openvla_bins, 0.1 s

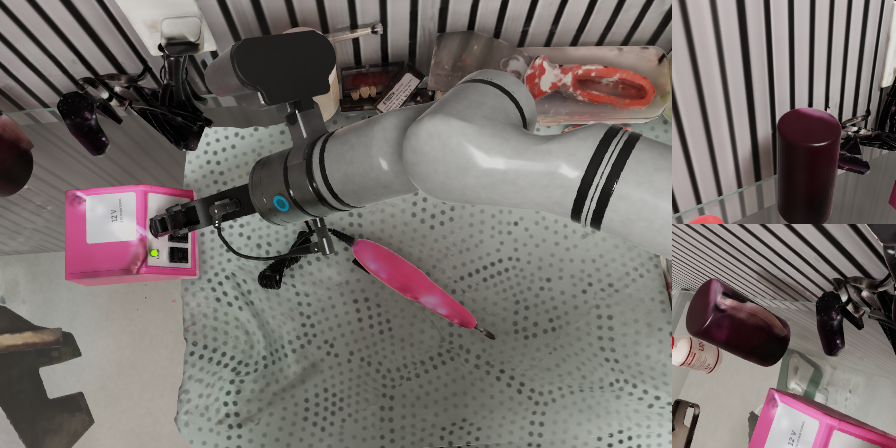R -144 -2 692, -70 17 69, 66 -23 72, 23. L -376 35 662, 37 -63 69, 91 39 -14, 66. Camera 733, -5 -20 -98

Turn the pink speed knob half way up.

128 128 128 128 128 128 94 128 128 128 128 128 128 255
